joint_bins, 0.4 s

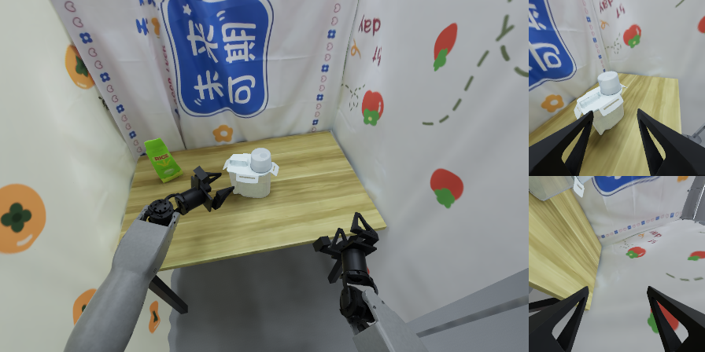R joints 11 -23 30 111 53 -32 -10, 526 -104 216, 100 4 -5, 6 -33 94, 89. L joints -4 27 3 -97 14 6 39, 610 282 234, 78 -60 -17, -62 -77 -15, 66. Torso joints -227. Base. Head 10 49. Camera 152 68 815, 65 12 -75, 16 -99 -2

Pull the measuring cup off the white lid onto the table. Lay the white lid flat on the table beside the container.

106 121 151 113 167 117 136 252 154 137 119 159 133 104 157 170 128 128 128 128 128 128
